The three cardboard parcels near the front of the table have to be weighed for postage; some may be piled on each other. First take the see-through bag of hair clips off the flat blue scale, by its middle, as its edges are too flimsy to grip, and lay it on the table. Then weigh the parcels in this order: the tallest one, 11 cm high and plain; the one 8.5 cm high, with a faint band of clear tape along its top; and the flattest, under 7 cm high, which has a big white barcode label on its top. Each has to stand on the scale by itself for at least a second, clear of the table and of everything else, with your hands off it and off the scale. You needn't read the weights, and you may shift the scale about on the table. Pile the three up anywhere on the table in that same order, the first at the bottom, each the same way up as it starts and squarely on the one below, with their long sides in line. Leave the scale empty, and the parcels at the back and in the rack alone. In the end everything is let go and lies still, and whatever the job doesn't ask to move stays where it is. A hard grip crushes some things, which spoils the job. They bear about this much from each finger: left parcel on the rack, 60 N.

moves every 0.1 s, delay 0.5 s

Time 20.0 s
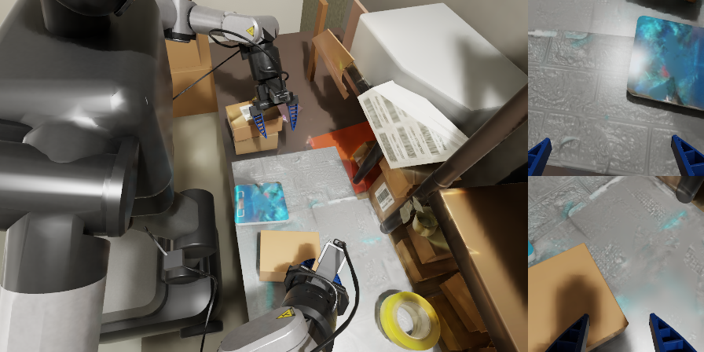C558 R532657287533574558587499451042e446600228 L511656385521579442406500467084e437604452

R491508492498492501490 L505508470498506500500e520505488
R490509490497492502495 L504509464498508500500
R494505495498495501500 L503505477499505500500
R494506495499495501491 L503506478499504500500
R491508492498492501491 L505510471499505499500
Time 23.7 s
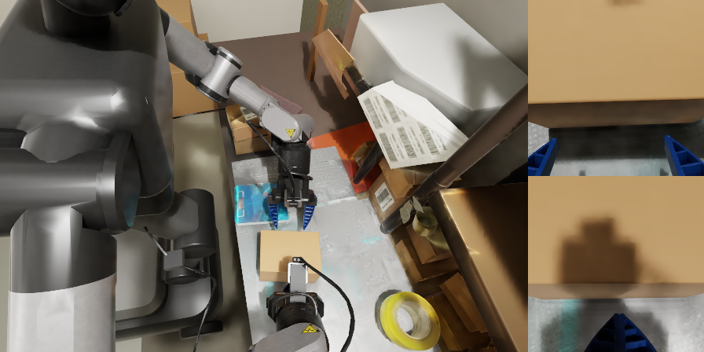C558 R516684283502583556600500496000e456598228 L518684321498573432400500504074e468620408

R500496509 L500497493
R500484509 L499484493
R500472509 L499472493
R501479508 L500477492
R500491508 L500488492e505495502
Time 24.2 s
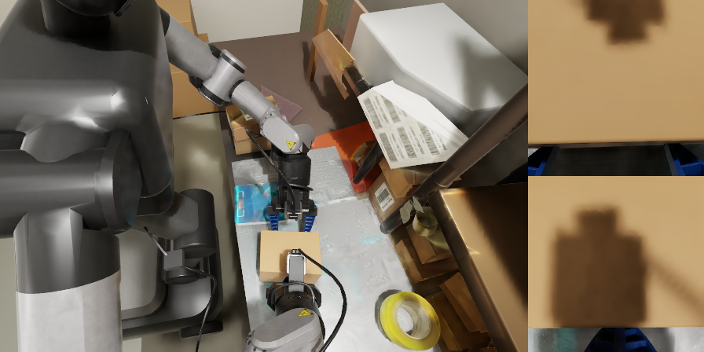C558 R517687287503583555600500495000e457601230 L518687316498574432400500504074e471619404

R499496508 L498494493e504496500
R499496508 L498494493
R500496508 L499494492
R500496508 L499494492
R500496508 L499494492
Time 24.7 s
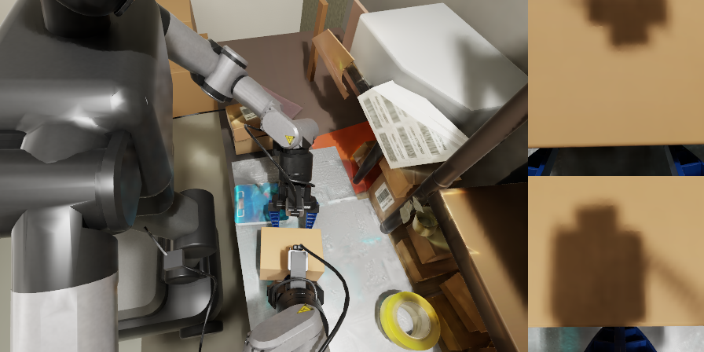C558 R517681287503584554600500495000e457598228 L518682316498574433400500504074e472617406

R500496508 L499494492
R496486518503499500500 L493484504499500500500
R491476529504497500500 L488474516500498500500
R489478535505495499500 L484477523501497499500
R488484537505495499500 L483483524501497499500
R487487538505495500500 L482486525501497500500
R492491526504496500500 L489491513
R492493527503496500500 L489492513500498500500
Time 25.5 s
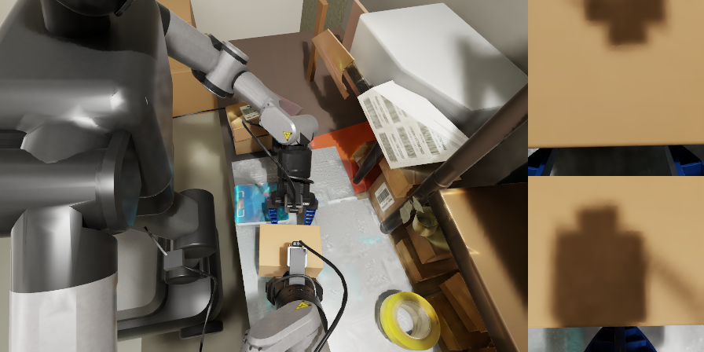C558 R516679290502583555600501496000e457597227 L517679319498575434400500502074e472616410

R489492534504496500500 L485491521501497500500
R486490541506495500500 L482492528501496500500
R491493527504497500500 L488493514
R491495527504496500500 L489495514500498500500
R489496534504495500500 L486495521501497500500
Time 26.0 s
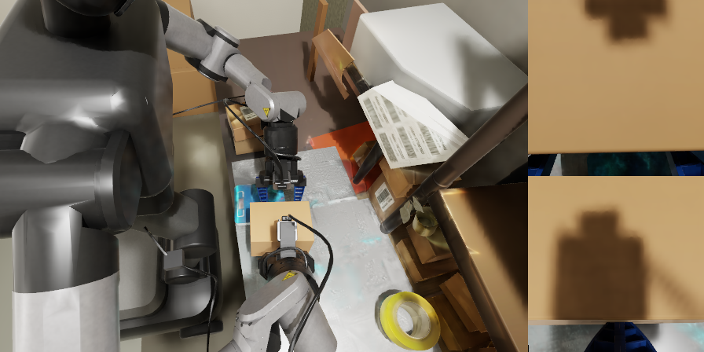C558 R511673303498581559600501502000e458598228 L510673332502578437400500496074e465614425

R486495541505495500500 L482497528502496500500e473498521
R490495528504497500500e501514511 L488497514e482501511
R490499527504497500500e500516513 L489501513500498500500
R489503534505496500500 L487503520500497500500
R488503534505496501500 L486505520501497500500
